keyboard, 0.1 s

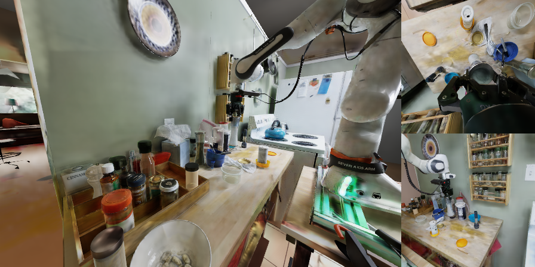R 218 71 812, -1 100 0, -84 0 -54, 64. Camera 316, 0 19 98, 100 -1 0

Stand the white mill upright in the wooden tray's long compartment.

> a8 r5 s11 q1 x40
